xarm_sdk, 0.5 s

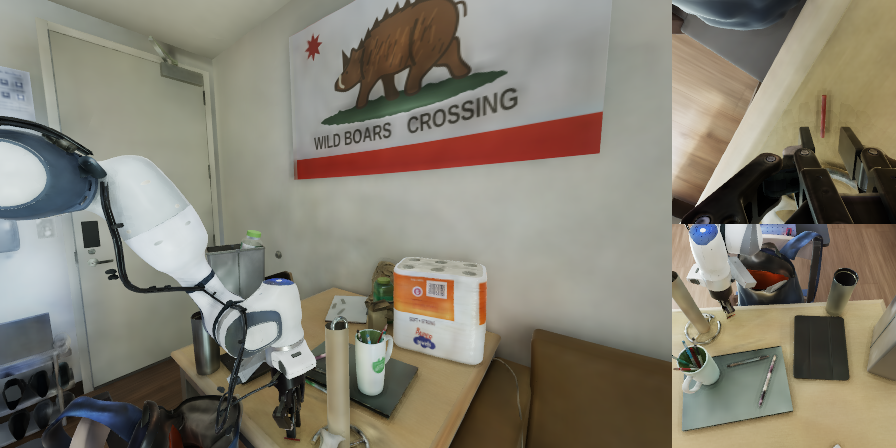R 585 -166 38, 3 -6 -100, 87 49 -1, 26. Camera 230 -623 568, 74 66 -11, 66 -75 -2
arm.set_servo_cartesian([585.2, -166.3, 37.8, -179.7, 3.6, 119.1])
arm.set_gripper_position(247)

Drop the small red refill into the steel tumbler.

arm.set_servo_cartesian([584.8, -161.2, 20.3, -180.3, 3.9, 120.6])
arm.set_gripper_position(248)
